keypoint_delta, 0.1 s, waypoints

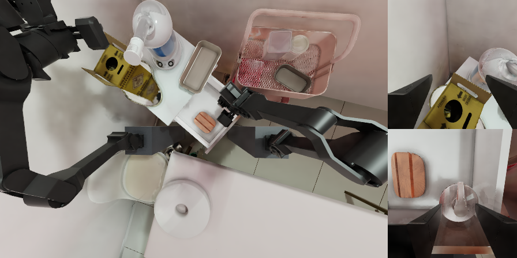R 104 669 87, -13 98 11, 64 0 77, 52. L -345 341 271, 1 67 75, 100 0 -1, 85. Camera 615, -11 99 -3, 99 11 0

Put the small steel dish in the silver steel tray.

R509460501499500494505500502 L500500500499499500499499500
